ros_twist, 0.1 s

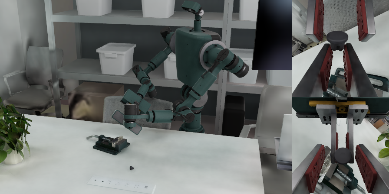R 470 161 161, 64 67 -38, 73 -36 59, 32. L 492 171 144, -18 -92 -34, -72 36 -59, 10. Camera 947 1738 870, -32 -88 -34, -94 34 0

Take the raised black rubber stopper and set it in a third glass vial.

right_twist: {linear: {x: 0.000, y: 0.000, z: 0.000}, angular: {x: 0.00, y: 0.00, z: 0.00}}
right_gripper: {position: 0.031}
left_twist: {linear: {x: -0.007, y: -0.008, z: 0.006}, angular: {x: 0.00, y: 0.00, z: 0.00}}
left_gripper: {position: 0.004}
